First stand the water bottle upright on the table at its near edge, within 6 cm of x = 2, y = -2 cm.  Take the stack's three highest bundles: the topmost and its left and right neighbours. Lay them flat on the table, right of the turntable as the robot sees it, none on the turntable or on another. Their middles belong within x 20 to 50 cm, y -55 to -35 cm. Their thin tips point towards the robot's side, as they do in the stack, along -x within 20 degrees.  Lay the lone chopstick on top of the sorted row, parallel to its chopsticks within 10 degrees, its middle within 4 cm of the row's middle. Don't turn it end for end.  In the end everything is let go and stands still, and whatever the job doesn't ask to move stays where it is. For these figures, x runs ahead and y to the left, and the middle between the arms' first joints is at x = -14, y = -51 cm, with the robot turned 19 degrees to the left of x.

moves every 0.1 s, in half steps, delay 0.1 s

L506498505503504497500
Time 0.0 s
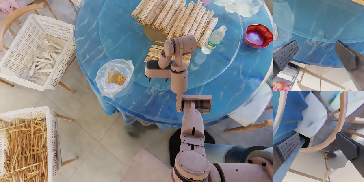C574 R738715326502600502600498492082e754682279 L522717331498600500600502498082e547684289

R496500502 L514498512505508497500
R494500500 L527494523512514492500
R496500502 L540490534516520487500
L553484545523528483500
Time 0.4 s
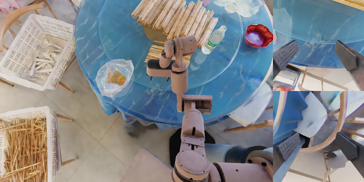C574 R738715326502600502600498492082e754682279 L526717334502600504600498491082e548684289

L564480554527536478500
L571478558529538478500
L573478559531536476500
L573478559529536475500e490506497
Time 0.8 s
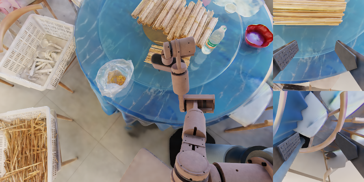C574 R738715326502600502600498492082e754682279 L538713345520596519593487465082e550683289

L573478559529538475500e479508497
L569478558529538478500
L570478557529536478500
L571478555529538475500
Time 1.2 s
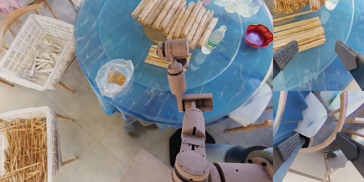C574 R738715326502600502600498492082e754682279 L554708357544585530577482438082e547683289

L571478555529538475500e462506504
L570476557529536475500e452504507
L568478555528536476500
L567480554527536478500
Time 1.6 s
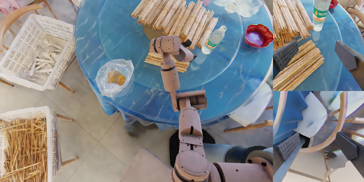C574 R738715326502600502600498492082e754682279 L569703369567568531553486416082e541683291

L566476556528536476500
L553480545522528480500
L543482536517522483500e462468526
L530488526512516489500e469476518
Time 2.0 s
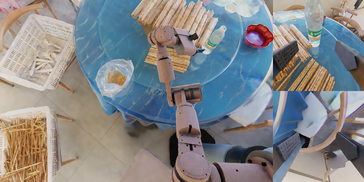C574 R738715326502600502600498492082e754682279 L582700379582552524530496405082e535678295

L517492517507508495500
L506496508
L504498501
hold
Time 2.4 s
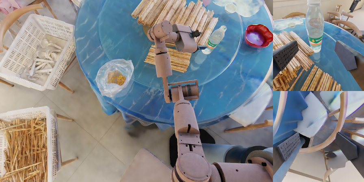C574 R738715326502600502600498492082e754682279 L584698382585547521525499403082e531674298

hold
L512508505
L522512508
L544526516
L563538528
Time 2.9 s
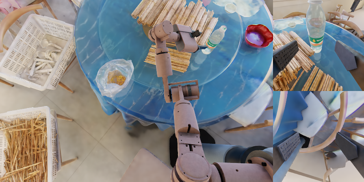C574 R738715326502600502600498492082e754682279 L586700383585547522525499403082e532674298

L567540526
L564536523501502498500
L561532518
L556526514
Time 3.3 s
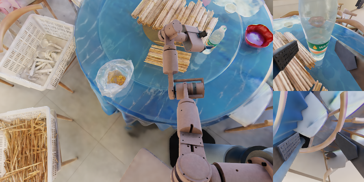C574 R738715326502600502600498492082e754682279 L599709389585547522525500403082e536669301

L543520511
L533514507
L517506504500500500468
L507500501500500500468e492500501
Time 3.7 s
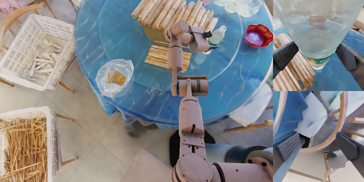C574 R738715326502600502600498492082e754682279 L607713390586547521524500403073e538665303

L502500501500500500486e490504499
L500502500500500500489
L500500500500500500489
L500500500500500500489
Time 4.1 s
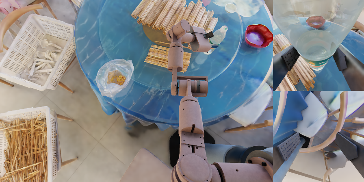C574 R738715326502600502600498492082e754682279 L609713390586547520524499403062e537665303

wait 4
L501490498
L501478496
L496454486
L493434478
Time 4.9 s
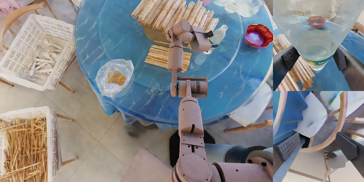C574 R738715326502600502600498492082e754682279 L607710389585548521524498403061e538668302

L469444456
L445464438e477568456
L420488421e459578447
L402506411
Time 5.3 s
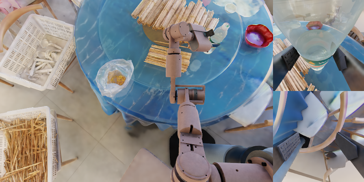C574 R738715326502600502600498492082e754682279 L600698380586547521524500403061e537678295

L399510409
L399508409
L397508408
L399508409
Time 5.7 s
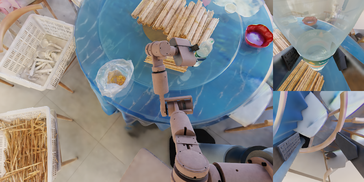C574 R738715326502600502600498492082e754682279 L579700360586547520523499403061e528691284

L399508409
L397508408
L396506409
L398506410e460518458
